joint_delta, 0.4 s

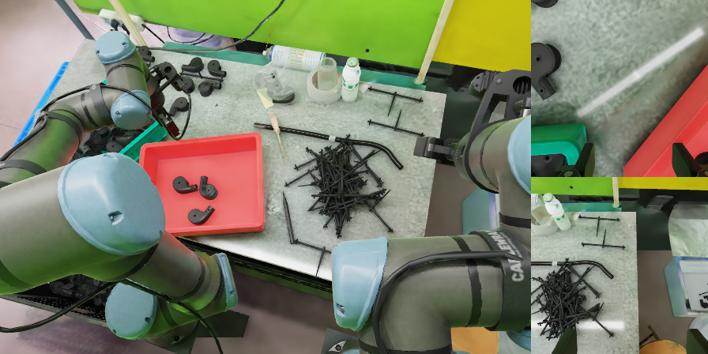R joints -72 -54 -112 -79 83 15, 367 -287 412, 46 1 -89, 1 -100 0, 88. L joints -56 -94 -119 -57 92 68, 454 384 112, 0 0 -100, -56 -83 0, 67. Camera 62 -150 957, 33 24 -91, 29 -95 -15

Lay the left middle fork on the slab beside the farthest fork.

L514616409478499641499
